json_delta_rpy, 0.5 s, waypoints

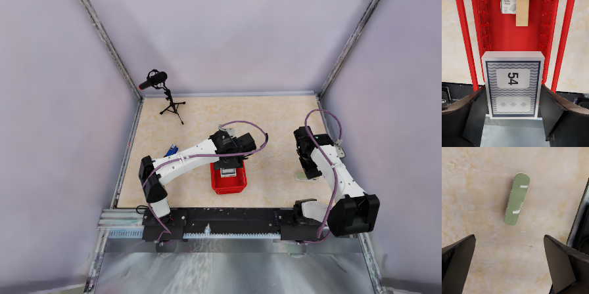R 197 -346 147, 11 -53 -84, -99 -17 -2, 88. L 183 15 197, 39 4 -92, 9 -100 0, 63. Camera -159 18 973, 49 3 -87, 0 -100 -3

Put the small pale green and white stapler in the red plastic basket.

{"right": {"position": {"x": -6.5, "y": -29.0, "z": -36.9}, "rotation": {"roll": 3.6, "pitch": 2.3, "yaw": -10.6}, "grip": 1.00}, "left": {"position": {"x": 0.1, "y": -0.4, "z": 0.0}, "rotation": {"roll": -0.1, "pitch": 0.0, "yaw": 0.0}, "grip": 0.25}}
